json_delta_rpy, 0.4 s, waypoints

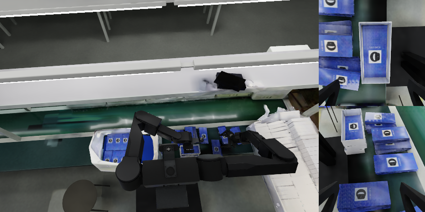R 224 -408 157, 14 76 -63, 98 -18 0, 85. L 209 -167 170, -1 -22 -98, -100 3 0, 94. Camera -136 45 1374, 49 -2 -87, -8 -100 -2

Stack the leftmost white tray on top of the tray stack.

{"right": {"position": {"x": 0.3, "y": 0.2, "z": 0.0}}, "left": {"position": {"x": 2.0, "y": 1.0, "z": 1.0}, "rotation": {"roll": 0.2, "pitch": -0.2, "yaw": 0.2}, "grip": 0.95}}
